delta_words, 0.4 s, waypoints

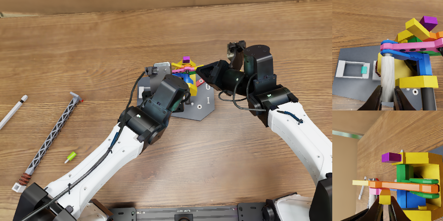R 69 698 354, -73 47 49, 54 84 0, 8. L -23 720 311, 10 70 71, 99 -15 1, 13. Camera 900, -3 94 33, 100 4 0

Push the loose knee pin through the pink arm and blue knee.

R right 0 tipaway 0 close 8 L up 2 away 4 close 13
